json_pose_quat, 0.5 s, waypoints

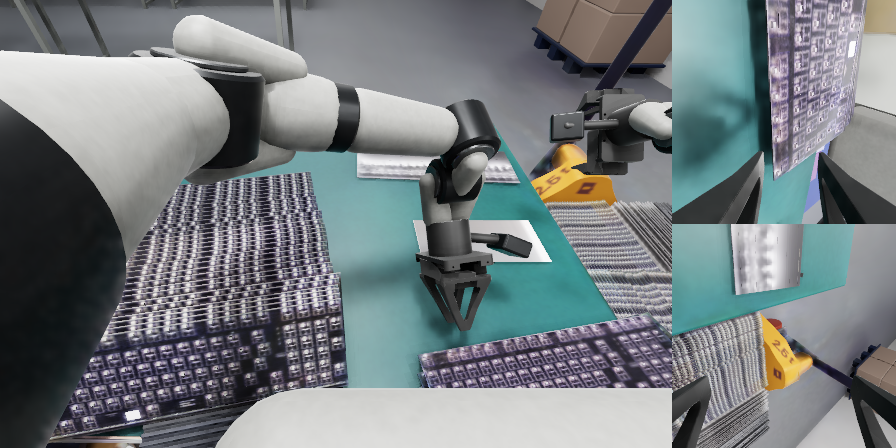R 586 -383 158, 71 0 -71, 71 0 71, 89. L 289 -111 64, -70 -12 -70, -69 -12 71, 33. Base. Camera 65 60 481, 70 -1 -72, 0 -100 1
{"right": {"position": [0.586, -0.383, 0.158], "rotation": [0.272, 0.653, 0.653, 0.271], "gripper": 0.089}, "left": {"position": [0.289, -0.111, 0.064], "rotation": [0.295, 0.706, -0.595, -0.247], "gripper": 0.033}, "base": [0.000, 0.000, 0.000]}

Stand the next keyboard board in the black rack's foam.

{"right": {"rotation": [0.272, 0.653, 0.653, 0.270], "gripper": 0.090}, "left": {"position": [0.265, -0.115, 0.024], "rotation": [0.290, 0.710, -0.594, -0.242]}}
